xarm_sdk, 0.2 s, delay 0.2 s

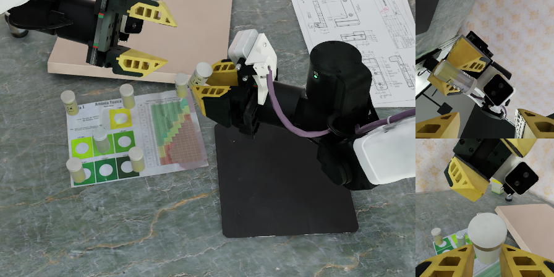R 334 3 164, 39 92 -11, 92 -39 3, 19. L 362 54 216, -22 -97 -14, 59 -24 77, 43. Camera -112 2 711, 55 -1 -83, 0 -100 1
right.set_servo_cartesian([334.5, 2.6, 163.5, 162.6, -83.4, 84.5])
right.set_gripper_position(176)
left.set_servo_cartesian([361.5, 54.2, 216.3, 100.3, 38.6, -6.1])
left.set_gripper_position(396)

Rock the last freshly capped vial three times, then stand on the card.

right.set_servo_cartesian([311.8, -4.2, 139.7, 183.4, -72.8, 61.6])
right.set_gripper_position(0)
left.set_servo_cartesian([360.7, 54.3, 225.2, 96.4, 4.3, -12.0])
left.set_gripper_position(393)
